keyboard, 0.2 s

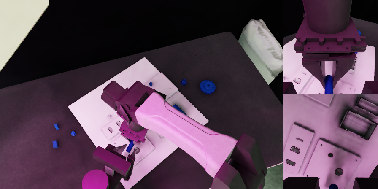R -29 664 185, 4 99 10, 89 1 -45, 12. L -39 675 160, 44 27 86, 89 0 -46, 32. Camera 757, 0 88 47, 100 0 0

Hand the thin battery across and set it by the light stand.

R> x12 L> x1
